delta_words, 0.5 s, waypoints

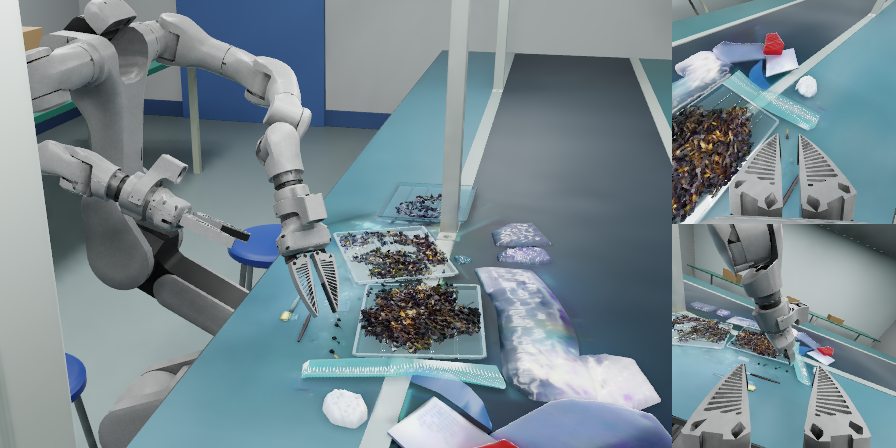R -191 617 1513, 91 34 -22, -11 -31 -94, 119. L -23 722 1429, 27 80 -54, -89 0 -45, 32. Camera 805, 0 36 93, 100 0 0

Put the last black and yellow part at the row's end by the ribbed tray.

R open 1 L left 20 up 28 away 32 tipaway 0 open 18
